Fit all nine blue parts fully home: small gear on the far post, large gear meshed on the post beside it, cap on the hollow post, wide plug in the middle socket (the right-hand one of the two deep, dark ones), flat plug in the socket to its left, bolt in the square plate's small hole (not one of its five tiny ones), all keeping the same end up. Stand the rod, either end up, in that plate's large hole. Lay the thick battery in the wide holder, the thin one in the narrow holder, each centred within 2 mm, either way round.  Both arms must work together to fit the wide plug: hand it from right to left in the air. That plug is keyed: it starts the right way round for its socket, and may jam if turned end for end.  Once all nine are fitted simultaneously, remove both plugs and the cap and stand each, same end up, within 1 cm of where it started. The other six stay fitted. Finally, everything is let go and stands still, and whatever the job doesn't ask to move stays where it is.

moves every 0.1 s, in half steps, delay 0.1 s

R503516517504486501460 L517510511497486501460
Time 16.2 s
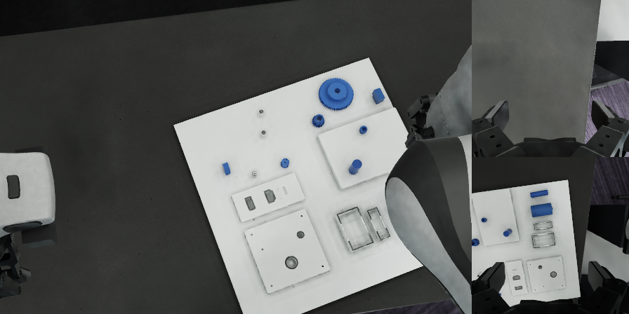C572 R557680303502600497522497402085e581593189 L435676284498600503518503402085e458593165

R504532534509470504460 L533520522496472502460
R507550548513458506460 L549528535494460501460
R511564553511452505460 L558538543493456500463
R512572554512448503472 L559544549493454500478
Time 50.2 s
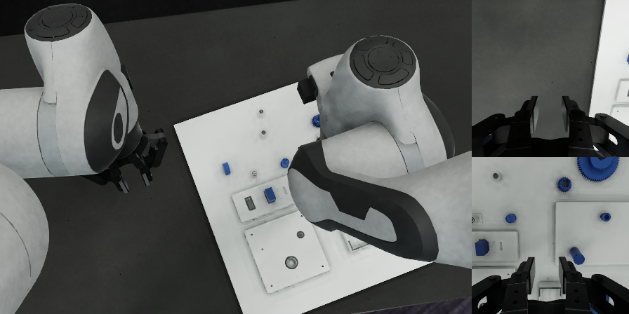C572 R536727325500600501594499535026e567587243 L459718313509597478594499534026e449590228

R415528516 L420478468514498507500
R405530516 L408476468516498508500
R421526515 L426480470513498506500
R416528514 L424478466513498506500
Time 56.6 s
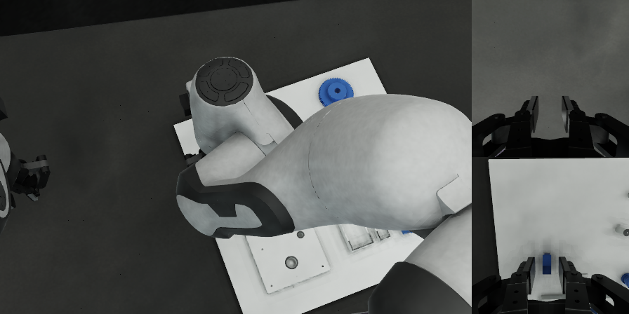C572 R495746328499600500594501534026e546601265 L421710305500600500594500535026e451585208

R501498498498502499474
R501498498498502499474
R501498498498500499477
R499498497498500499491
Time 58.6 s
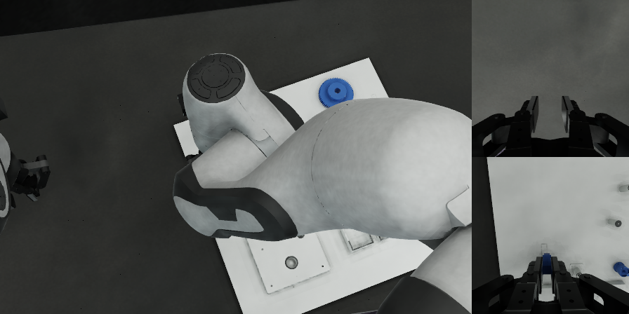C572 R496742326505600499594496533009e547599261 L421710305500600500594500535026e451585208

R541468438499498480491
R539480449498498482491
R535488458498498484491
R527492470499498490491
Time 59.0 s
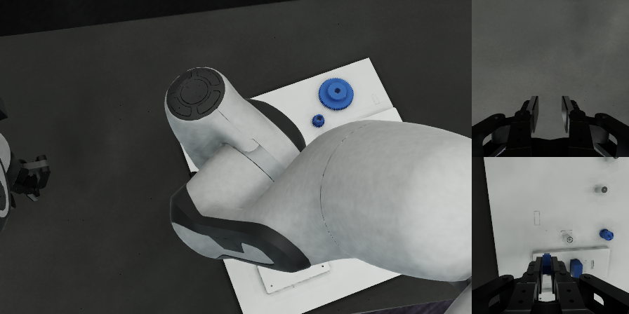C572 R501736317516599497593485534009e549595255 L421710305500600500594500535026e451585208

R523500477500498493491
R521504480500498493491
R521506480500498493491
R518508481500498493491
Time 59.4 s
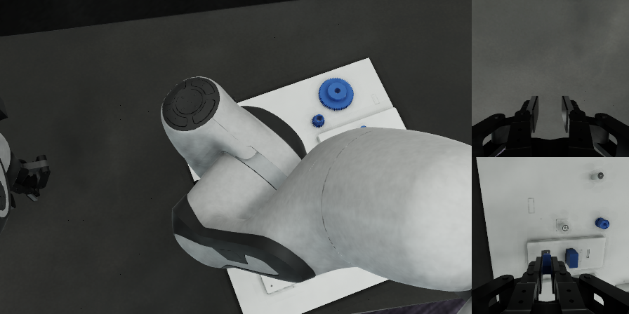C572 R503737315519598497592483534009e549595254 L421710305500600500594500535026e451585208

R517510482500498493491
R516508484499498494491
R512506489
R510504492
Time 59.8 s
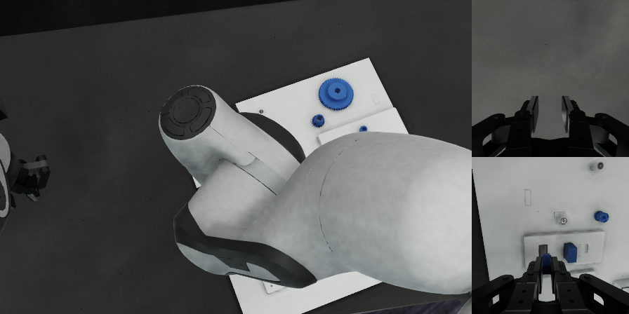C572 R504738313522598497592480534009e549595253 L421710305500600500594500535026e451585208

R508502496
R508502496
R506502494
R505502496
R505502496
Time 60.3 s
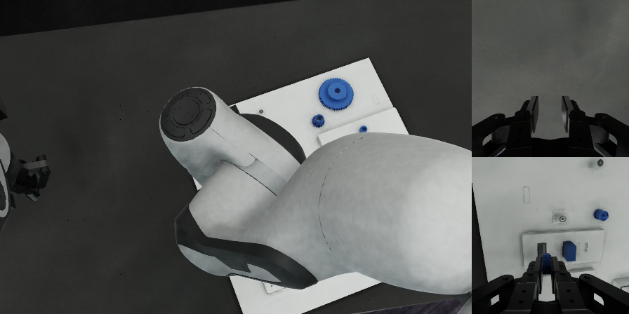C572 R505738313523597497592480535009e549595253 L421710305500600500594500535026e451585208

hold
hold
hold
hold
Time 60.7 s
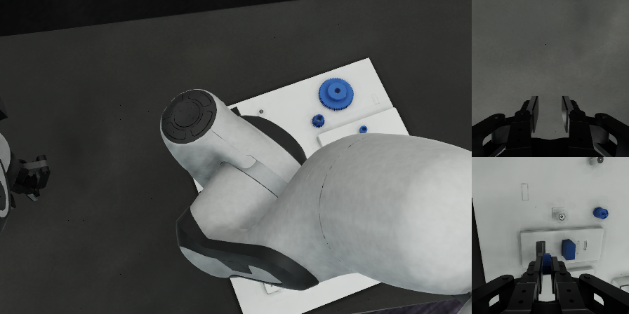C572 R505739312523597497591479535009e549595253 L421710305500600500594500535026e451585208

hold
R499504502
R498510503
R496514502
R496520502
R493522503
R492526504
R491528506
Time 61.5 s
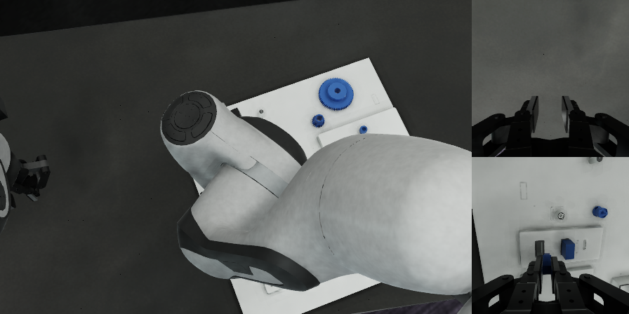C572 R506739312524597497591479535009e549595253 L421710305500600500594500535026e451585208

R491528506
R491530506
R490528508
R490528508
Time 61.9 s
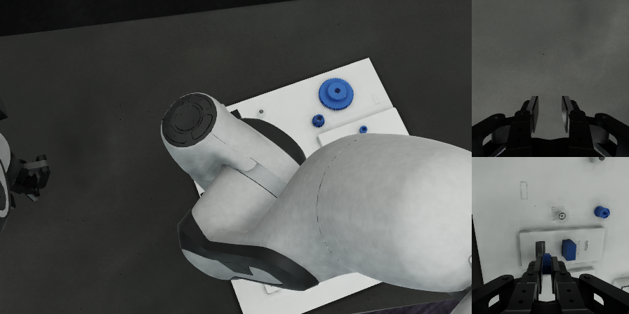C572 R506740312524597497591479535009e548595254 L421710305500600500594500535026e451585208

R490526508
R490526508
R489524509
R487524508
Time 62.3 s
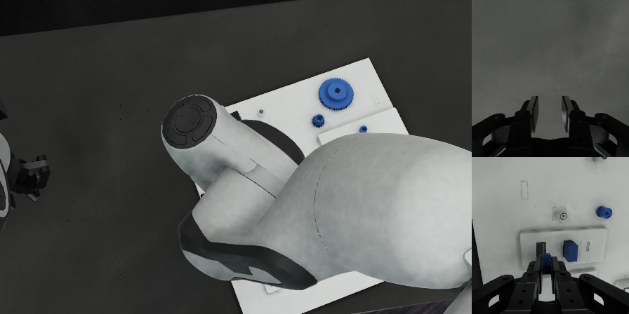C572 R506741312524597497591479535009e548595254 L421710305500600500594500535026e451585208

R486524510
R485524512
R482524512
R484524513
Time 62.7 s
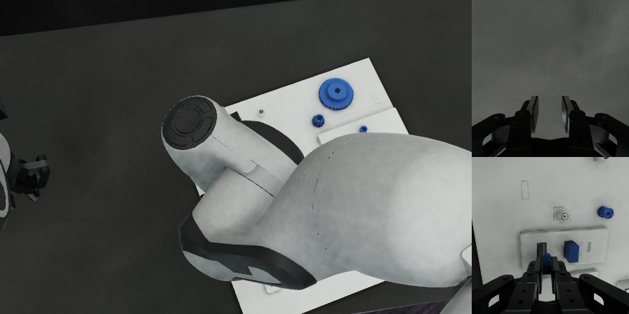C572 R506742312523597497591479535009e548596255 L421710305500600500594500535026e451585208

R484524513
R484524513
R484522513
R484522513
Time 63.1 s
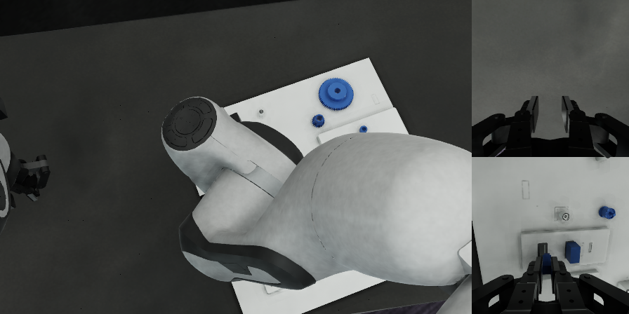C572 R505742311523597497591479535009e547596255 L421710305500600500594500535026e451585208

R484520513
R484520513
R487520513
R492516509
R497508505
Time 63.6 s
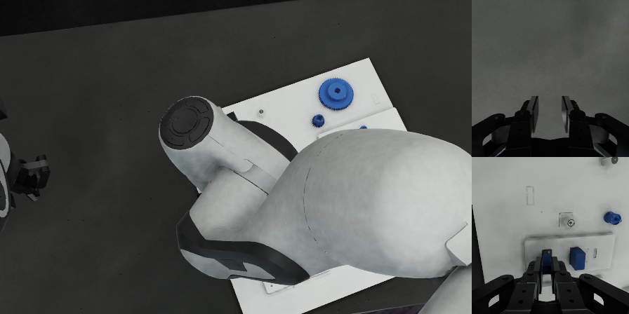C572 R504744313523597497591480535009e546597257 L421710305500600500594500535026e451585208

R497506501
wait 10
R500500500501500506491
R504500498502500511491
R504500498502500516491
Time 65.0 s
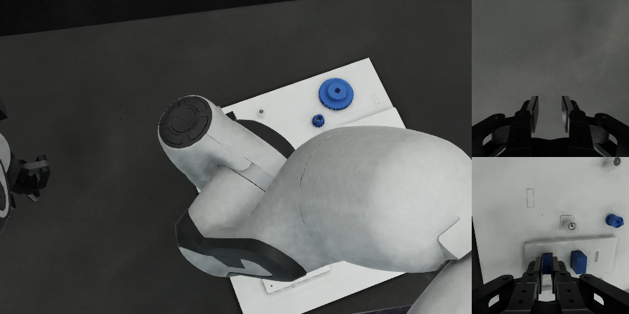C572 R504745313523597497591480535009e546598257 L421710305500600500594500535026e451585208

R504500498503500521491
R507500497502500526491
R507498497501498527491
R506500499501498527491
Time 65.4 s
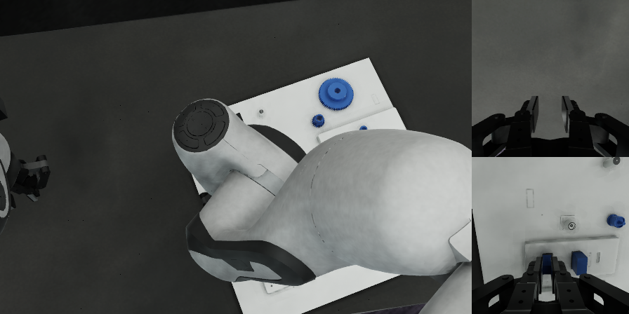C572 R504745313515599499593486534009e547597257 L421710305500600500594500535026e451585208

R506500499501498524491
R506500499500498522491
R506496499501498520491
R504498498501498517491
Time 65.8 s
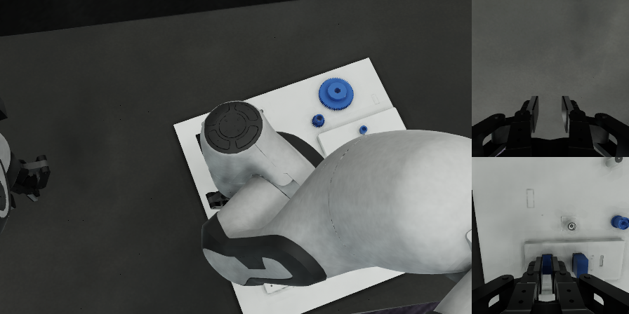C572 R505746313507600499594494534009e549596257 L421710305500600500594500535026e451585208

R504500498501498513491
R504500498499498509491
R504500498498498506491
R504500498498498506491
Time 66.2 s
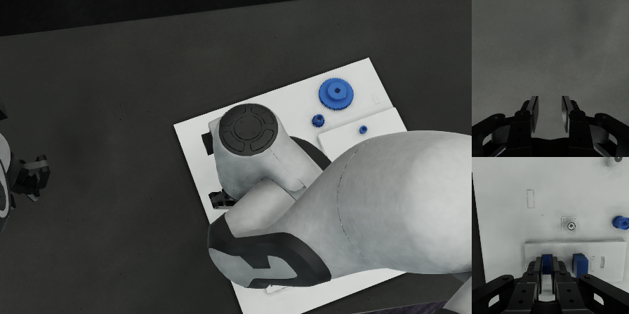C572 R505746313503600500594498534009e551596257 L421710305500600500594500535026e451585208

R504500498498498506491
R504500498498498506491
hold
hold
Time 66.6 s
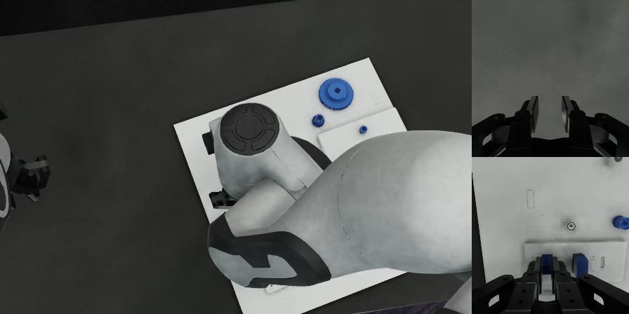C572 R505746313502600500594498534009e551596257 L421710305500600500594500535026e451585208

hold
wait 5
R504500498499498504517
R504500498499498504517
R504500498499498504517
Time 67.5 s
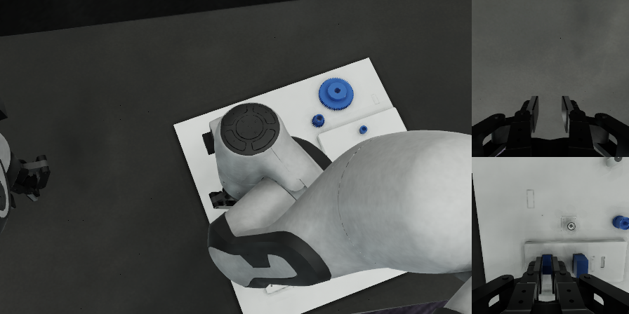C572 R504746314501600501594499534019e551596257 L421710305500600500594500535026e451585208

R509500494496498502507
R513496492
R512494493
R512494493
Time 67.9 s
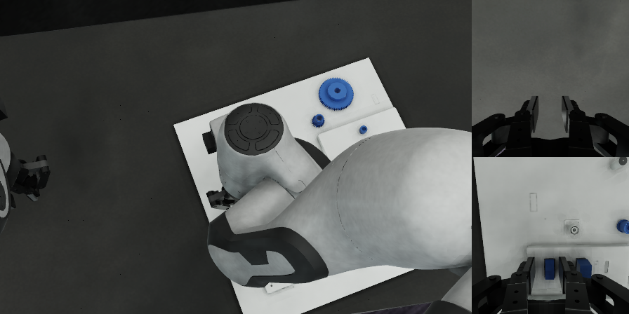C572 R504747314499600500594500534026e551596258 L421710305500600500594500535026e451585208

R508494491
R506492492
R503492492
R502492494
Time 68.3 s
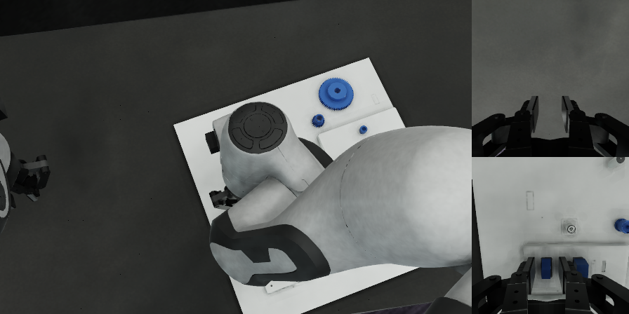C572 R505747313500600499594501535026e551596258 L421710305500600500594500535026e451585208

R503482495
R501472498
R502464501
R502460501
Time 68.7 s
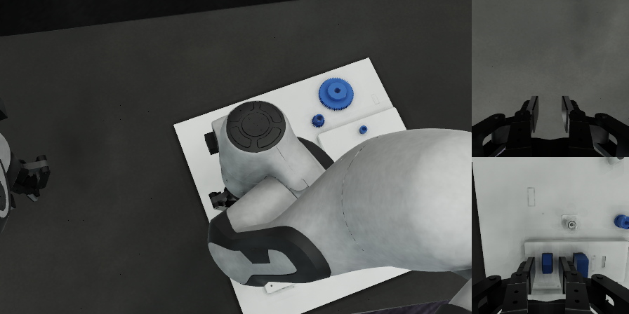C572 R505746313500600498594500535026e552595257 L421710305500600500594500535026e451585208

R505456503
R508452506
R527462528
R546472550
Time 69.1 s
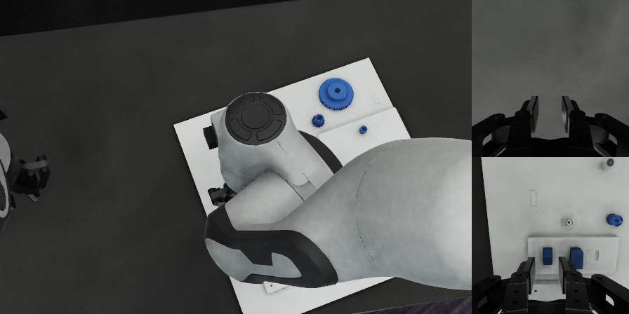C572 R505740313500600498594500535026e554593253 L421710305500600500594500535026e451585208

R554484560
R557496566
R549502564
R537504560502500501500
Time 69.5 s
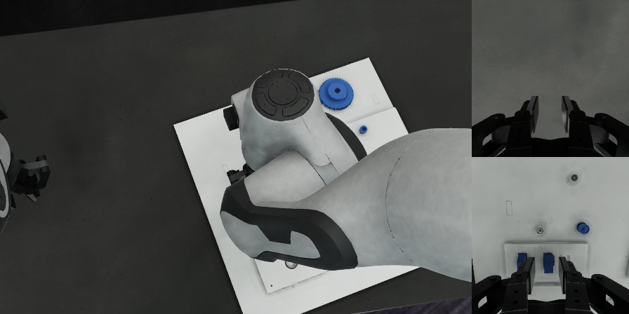C572 R513737320500600499594500535026e557592252 L421710305500600500594500535026e451585208

R527506554
R519510547
R511512538
R507520533
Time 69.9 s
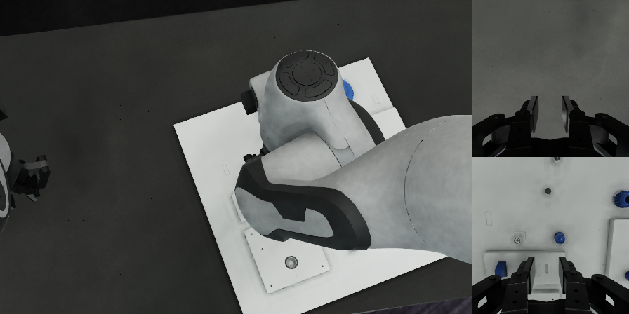C572 R518736325499600500594501535026e559592253 L421710305500600500594500535026e451585208

R503526531
R503530531
R505534532
R506534535
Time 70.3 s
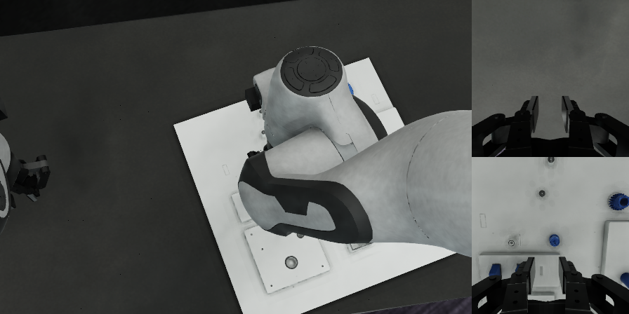C572 R520736326500600500594501535026e559592254 L421710305500600500594500535026e451585208

R506534535
R502530533
R499526531
R496522528
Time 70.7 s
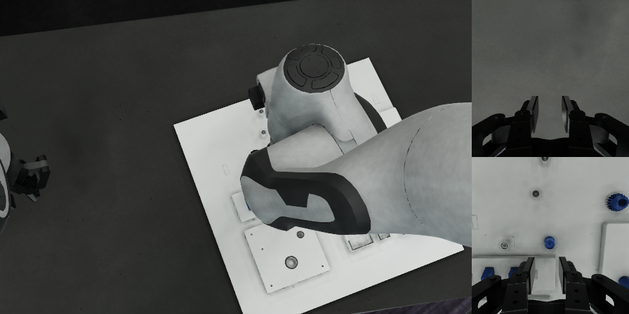C572 R521739327500600498594501535026e559594257 L421710305500600500594500535026e451585208

R496518528
R496516524
R498514518
R497508508
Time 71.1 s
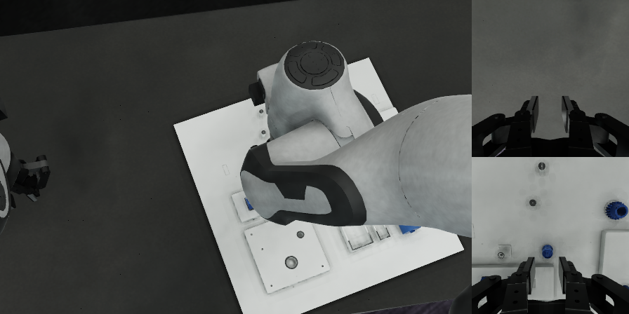C572 R521741330499600499594501535026e558595259 L421710305500600500594500535026e451585208

hold
R498496499
R499494497
R502494497
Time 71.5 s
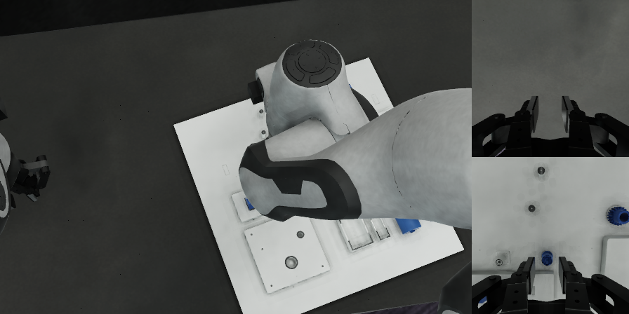C572 R520742331499600499594501535026e557596261 L421710305500600500594500535026e451585208

R502494497
R504494498
R504494498
R504494498
R502494497
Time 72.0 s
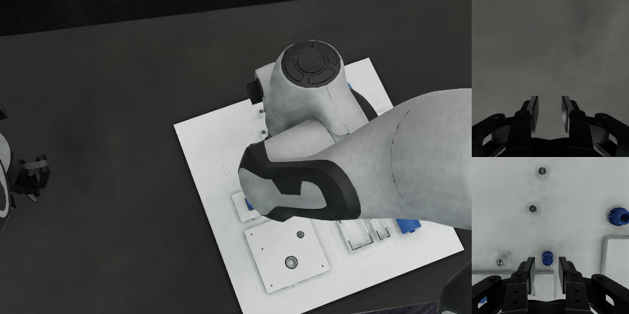C572 R520742331499600499594501535026e557596261 L421710305500600500594500535026e451585208

R502494497
R502494497
R502496494
R502496494
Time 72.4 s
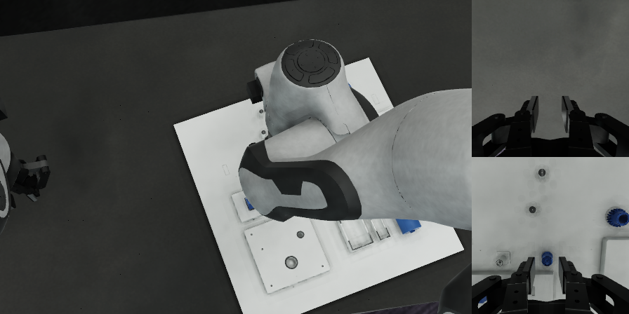C572 R520741332499600500594501535026e557596261 L421710305500600500594500535026e451585208

R503510492
R502520494
R501526496
R500524500
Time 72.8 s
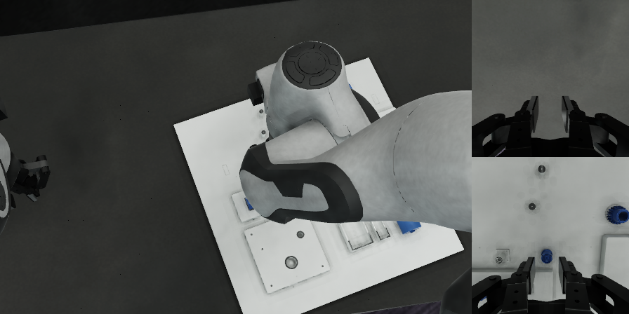C572 R521742330500600500593500536026e557595260 L421710305500600500594500535026e451585208

R498526503
R497530505
R496534507
R494536508
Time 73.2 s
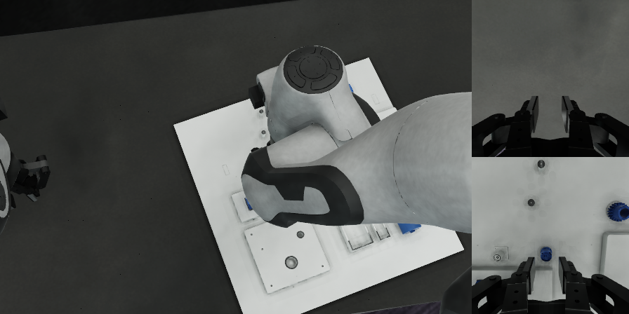C572 R521743330500600500593500536026e557596261 L421710305500600500594500535026e451585208

R494538508
R494536508
R494534508
R493528510
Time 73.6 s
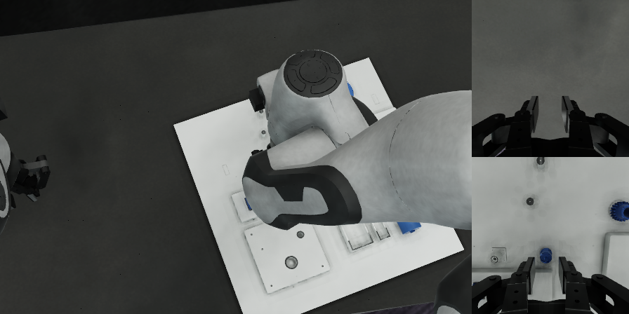C572 R521744329500600500593500536026e557596262 L421710305500600500594500535026e451585208

R493524510
R493522510
R493522510
R493520510
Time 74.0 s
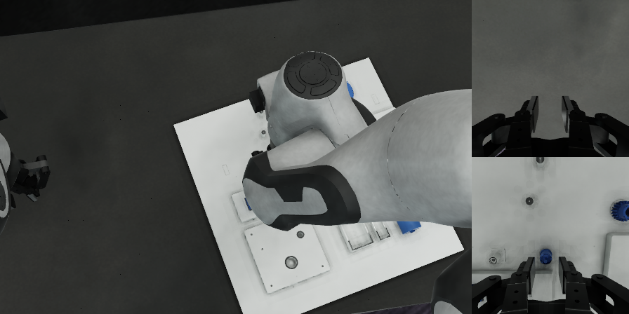C572 R521746329500600500594500535026e556597263 L421710305500600500594500535026e451585208

R493516510
R494510508
R496504507
hold
